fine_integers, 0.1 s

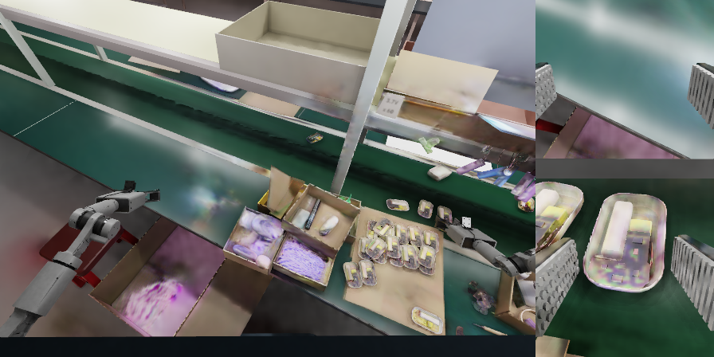R 572 -705 11, 80 -16 -58, -19 -98 0, 59. L 606 433 161, 74 0 -67, -3 -100 -3, 81. Base. Camera 60 0 889, 64 0 -77, 0 -100 0
57219,-70534,1089,27033,-2611,13897,5886,60626,43296,16081,-28552,616,-12685,8060,0,0,0

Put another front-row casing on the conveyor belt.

57460,-70125,2183,27049,-2461,13952,6158,60627,43295,16081,-28545,589,-12688,8060,1,2,7
